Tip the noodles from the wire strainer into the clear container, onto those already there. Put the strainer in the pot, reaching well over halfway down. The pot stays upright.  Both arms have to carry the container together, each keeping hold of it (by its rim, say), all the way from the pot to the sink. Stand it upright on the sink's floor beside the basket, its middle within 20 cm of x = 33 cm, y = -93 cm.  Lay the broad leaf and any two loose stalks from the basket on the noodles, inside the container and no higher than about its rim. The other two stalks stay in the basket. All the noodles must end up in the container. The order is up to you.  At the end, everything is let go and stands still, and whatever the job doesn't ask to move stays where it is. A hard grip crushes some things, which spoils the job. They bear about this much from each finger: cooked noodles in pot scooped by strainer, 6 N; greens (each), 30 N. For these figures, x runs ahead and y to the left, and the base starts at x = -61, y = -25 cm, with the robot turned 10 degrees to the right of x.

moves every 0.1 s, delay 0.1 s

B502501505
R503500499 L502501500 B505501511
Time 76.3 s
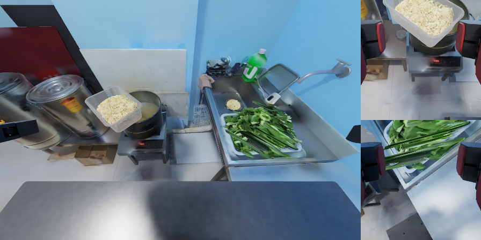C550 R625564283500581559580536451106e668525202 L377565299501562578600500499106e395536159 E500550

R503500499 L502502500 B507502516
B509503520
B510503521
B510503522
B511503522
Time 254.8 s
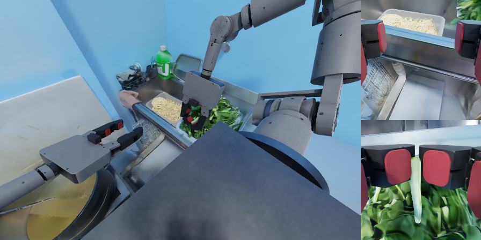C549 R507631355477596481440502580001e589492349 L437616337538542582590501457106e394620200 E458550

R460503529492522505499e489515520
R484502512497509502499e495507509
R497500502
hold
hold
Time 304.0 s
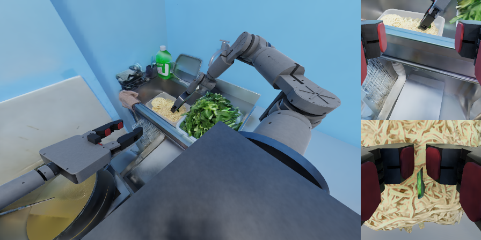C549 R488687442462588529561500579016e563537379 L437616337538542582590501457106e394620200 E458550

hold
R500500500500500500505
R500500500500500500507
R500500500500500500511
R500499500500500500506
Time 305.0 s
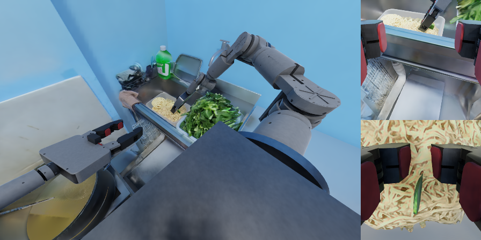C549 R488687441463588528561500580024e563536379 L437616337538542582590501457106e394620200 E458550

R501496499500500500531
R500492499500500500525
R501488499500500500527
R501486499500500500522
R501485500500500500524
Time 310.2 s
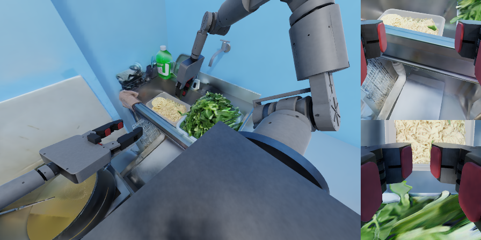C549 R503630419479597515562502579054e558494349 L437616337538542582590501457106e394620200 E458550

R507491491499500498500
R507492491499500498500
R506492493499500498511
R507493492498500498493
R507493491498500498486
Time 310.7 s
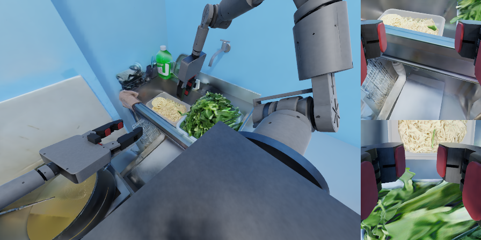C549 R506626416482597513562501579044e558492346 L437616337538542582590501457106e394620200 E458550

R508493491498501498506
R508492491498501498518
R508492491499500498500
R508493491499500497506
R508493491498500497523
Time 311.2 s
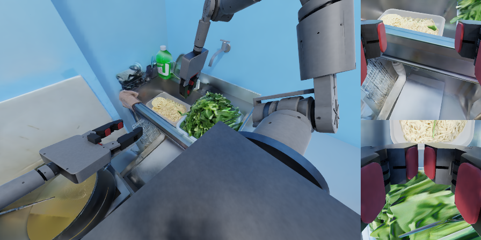C549 R510621411486598510562501578043e558490343 L437616337538542582590501457106e394620200 E458550

R507494491
R507494492499500498500
R508494492498500498500
R509495490498500498487
R509495490498500498500
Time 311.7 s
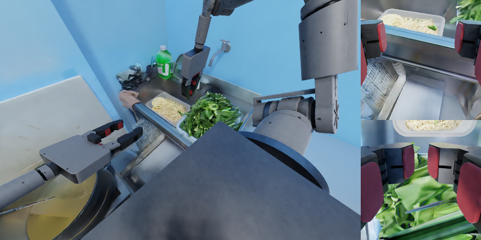C549 R514619406490599507562501578021e557489341 L437616337538542582590501457106e394620200 E458550

R509495491498500498520
R509495490498500497500
R509495490499500497500
R508496492499500498510
R508496492498501498507
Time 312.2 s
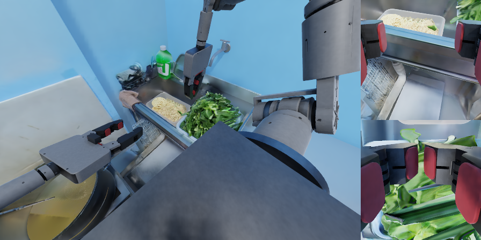C549 R519616401494600504562501578034e557488339 L437616337538542582590501457106e394620200 E458550

R509497491498501498492
R510498490498500498500
R510497490498500498500
R510497490498500498508
R509497491499500498513
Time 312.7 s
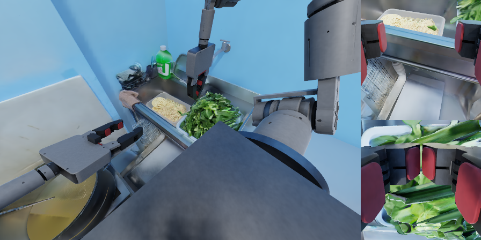C549 R524615396498600500563502578019e558487338 L437616337538542582590501457106e394620200 E458550

R510498490499500497509
R509498491498500498500
R508499491498500498492
R510500491498500498500
R510500491498500498500
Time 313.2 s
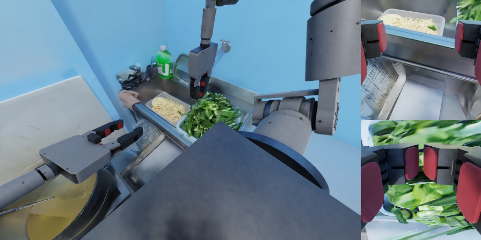C549 R529614391502600497563501577007e558486336 L437616337538542582590501457106e394620200 E458550

R510500490498500498508
R510500490499500497509
R510499491499500497509
R510499491498500498509
R509500491498500498512
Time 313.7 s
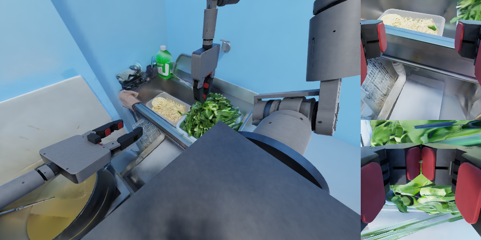C549 R535614386506600494563501577007e558486334 L437616337538542582590501457106e394620200 E458550

R509500491498500498507
R510500491499500498507
R510501490499500498507
R510500490498500498507
R511500490498501498507
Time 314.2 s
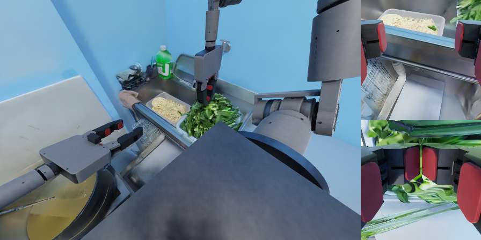C549 R540614381510599491564501577003e559485333 L437616337538542582590501457106e394620200 E458550

R511500490498501498507
R510500491498500498507
R509500492499500498507
R509501491499500498505
R509501491498500498505
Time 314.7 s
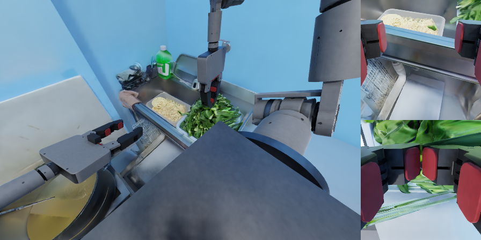C549 R545614376514598487564501577003e559484332 L437616337538542582590501457106e394620200 E458550

R510500491498500498505
R511500490498500498505
R510500490498500497505
R510500490498500497505
R510500490498500498505
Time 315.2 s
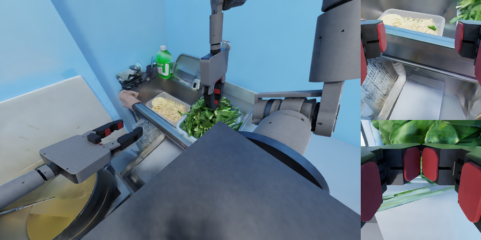C549 R550614371518597484564501577003e559484331 L437616337538542582590501457106e394620200 E458550

R510501491499500498505
R509501492499500498500
R510501491499500498500
R510501490498500498500
R510501491
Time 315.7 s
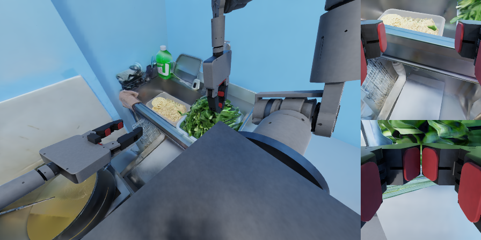C549 R555615366521596481564501577003e559483329 L437616337538542582590501457106e394620200 E458550

R511502491498500498500
R510501491
R510501490499500498500
R507501493
R507503495499500499496
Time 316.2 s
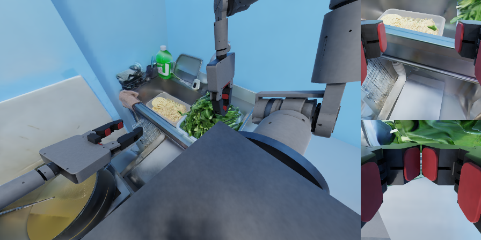C549 R560616361524595479564501576003e560483328 L437616337538542582590501457106e394620200 E458550

R509505493
R509506492
R509507492500500499499
R510507492
R509506492
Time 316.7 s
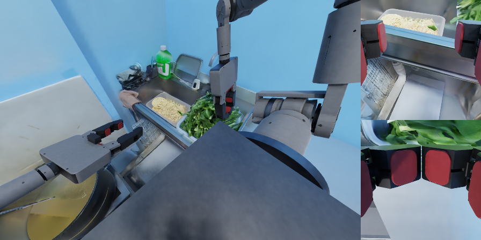C549 R565618357526594478564500576001e561482327 L437616337538542582590501457106e394620200 E458550

R508507493
R508509494
R508510495
R508510494
R506508495
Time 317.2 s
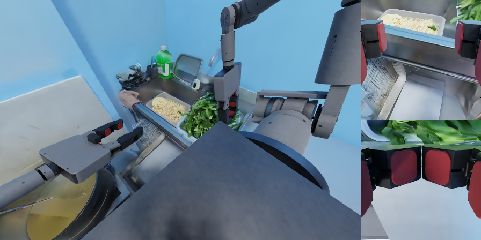C549 R570623353526594478564500577001e563481325 L437616337538542582590501457106e394620200 E458550

R503509498
R501512499
R500512500
R499511501
R499511501
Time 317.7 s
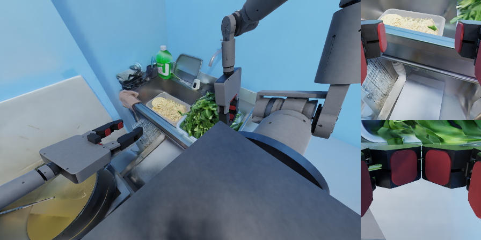C549 R571629353526594479564499577001e563482327 L437616337538542582590501457106e394620200 E458550

R499511501
R499511501
R499511501
R497509502
R495508504
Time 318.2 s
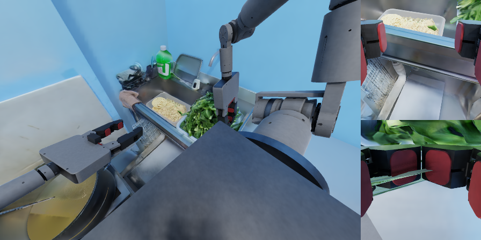C549 R571634354526594479564499577001e561484331 L437616337538542582590501457106e394620200 E458550

R496505503
R496502503
R494501504
R494500505
R495500504
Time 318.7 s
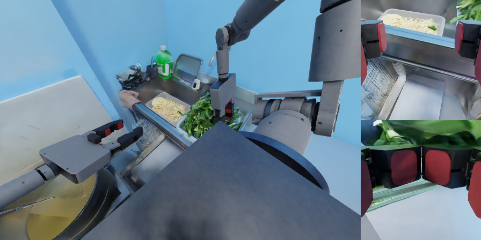C549 R568636356526594479564499576001e559485333 L437616337538542582590501457106e394620200 E458550

R496501503
R496501503
R496500503
R497500503
R497500502
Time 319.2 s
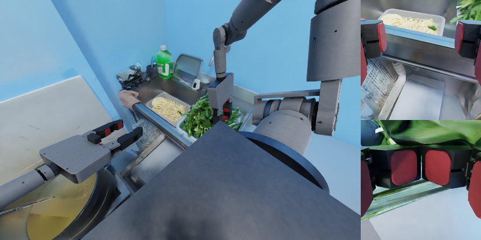C549 R566636357526594478565500576001e558486335 L437616337538542582590501457106e394620200 E458550

R497500502
R498500501
R498500501
R498500502
R498500502
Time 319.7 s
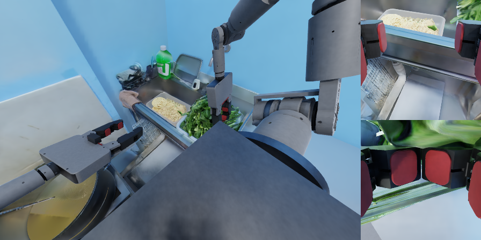C549 R565636358526594478565500576001e557486335 L437616337538542582590501457106e394620200 E458550

R498500501
R498500501
R498500501
R498500501
R498500501
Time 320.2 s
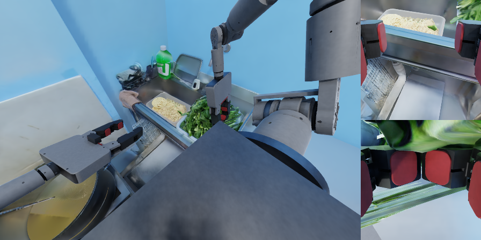C549 R564636359526594478565500576001e556487336 L437616337538542582590501457106e394620200 E458550

R498500502
R498500502
R498500501
hold
hold
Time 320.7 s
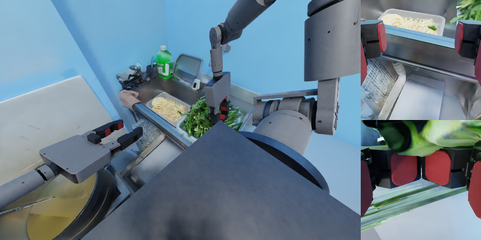C549 R563636360526594478565500576001e556487337 L437616337538542582590501457106e394620200 E458550

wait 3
R497500503
R495500504
R495500504500500501499
R495500504
R495500504
R496500504501499501499
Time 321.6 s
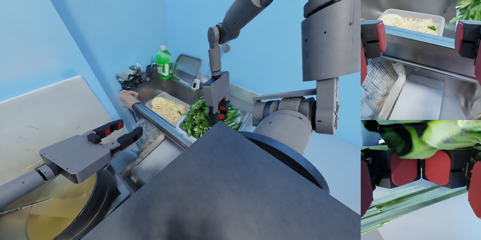C549 R561636361526594478566500576001e555488337 L437616337538542582590501457106e394620200 E458550

R496500504
R496500504
R497501504
R497501503501499501499
R497500503
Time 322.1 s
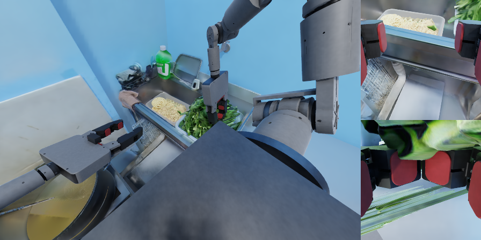C549 R560636362525594479566499575001e554488338 L437616337538542582590501457106e394620200 E458550

R497500503
R497500502
R497500502
R498500503500499501499
R498500503
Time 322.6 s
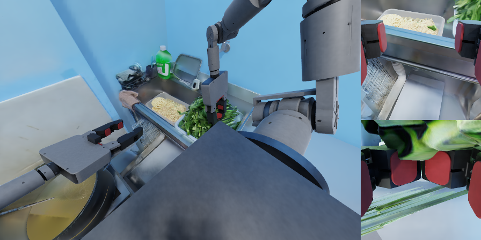C549 R559636363525595479566499576001e554488338 L437616337538542582590501457106e394620200 E458550

R497500502
R497500502501499501499
R498500503
R497500503
R497500503
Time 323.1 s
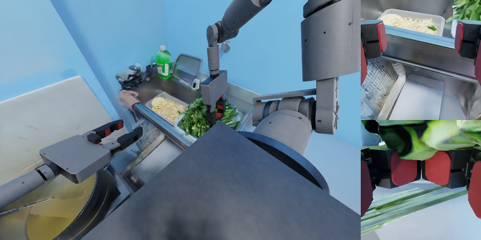C549 R558636364524595480565499576001e554488338 L437616337538542582590501457106e394620200 E458550

R498500502
R498501501
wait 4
R499500502
R498500503
R497500503
R497500502
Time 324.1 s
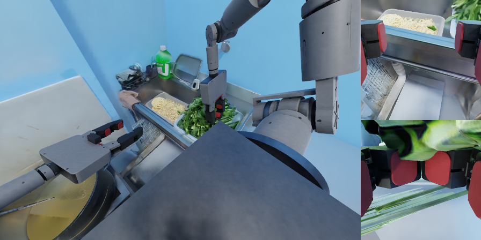C549 R557636365524595480566499575001e554489338 L437616337538542582590501457106e394620200 E458550

R498500502
hold
hold
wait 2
R503498497
R507496494
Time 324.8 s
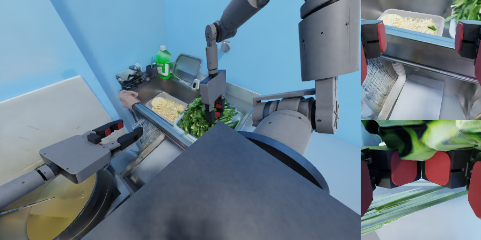C549 R557636365524595480565500576001e554488338 L437616337538542582590501457106e394620200 E458550

R507492495
R505488497
R504487497
R503490497
R501490498500500501519
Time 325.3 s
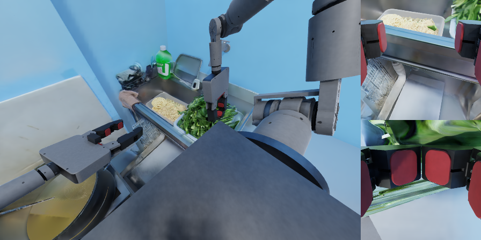C549 R558631363523595481565500576001e557486334 L437616337538542582590501457106e394620200 E458550

R500487499501500501519
R499486499501500501518
R499486499501500501495
R499486499
R500489499
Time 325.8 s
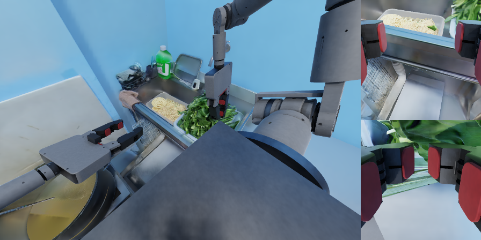C549 R558624362521596481565501576024e560483329 L437616337538542582590501457106e394620200 E458550

R498489500501500501530
R496488499501500501537
R495487499501500501507
R494487500501500501506
R494486500
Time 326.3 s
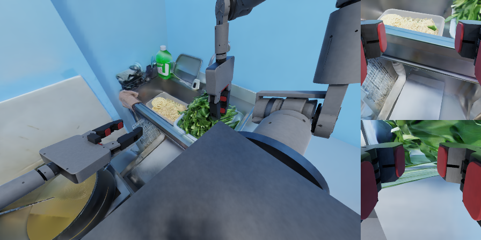C549 R556618362520597483565500576046e562481325 L437616337538542582590501457106e394620200 E458550

R495487499500500501507
R497492500500500501511
R495493500501500501527
R493490500501500501534
R492488501501500501508
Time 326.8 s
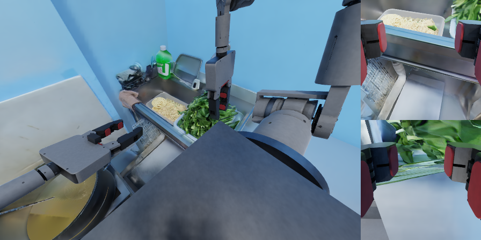C549 R554613362519597484565500576079e563481323 L437616337538542582590501457106e394620200 E458550

R492488501
R492489500
R491490501501500501535
R490490501501500502532
R491490501501500501507
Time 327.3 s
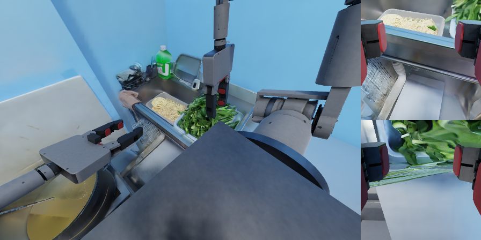C549 R549606362517598485565500576106e562480321 L437616337538542582590501457106e394620200 E458550

R495495501
hold
hold
hold
hold
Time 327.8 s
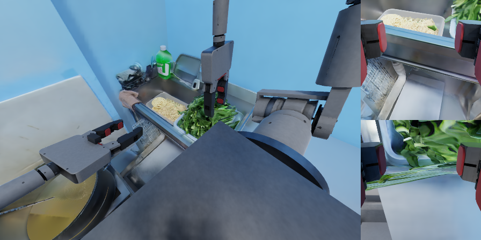C549 R548605363516598486565500576106e562480320 L437616337538542582590501457106e394620200 E458550

hold
hold
hold
hold
hold
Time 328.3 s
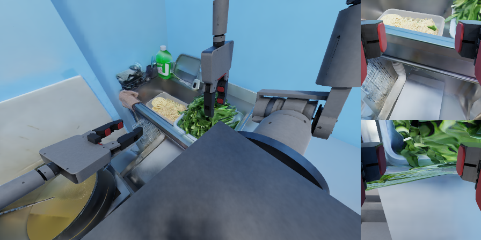C549 R548605363516598486565500576106e562480320 L437616337538542582590501457106e394620200 E458550

hold
hold
hold
hold
hold
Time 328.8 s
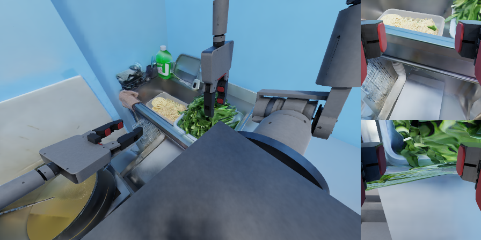C549 R548605363516598486565500576106e562480320 L437616337538542582590501457106e394620200 E458550

done
